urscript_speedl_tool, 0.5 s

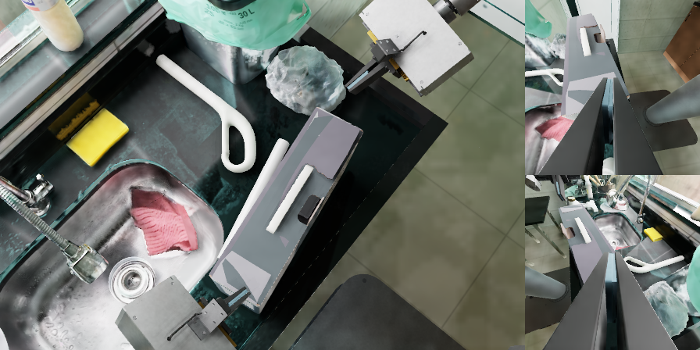R 145 657 376, -71 57 -42, -52 -1 86, 0. L -35 698 58, 61 57 55, 67 0 -74, 0. Camera 940, 0 94 33, 100 0 0

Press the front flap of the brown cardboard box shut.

speedl(in_tool([0.000, 0.000, 0.000, 0.00, 0.00, 0.00]), a=5) # right
rq_move(255) # right
speedl(in_tool([-0.002, 0.015, -0.040, 0.00, 0.00, 0.00]), a=5) # left
rq_move(255) # left
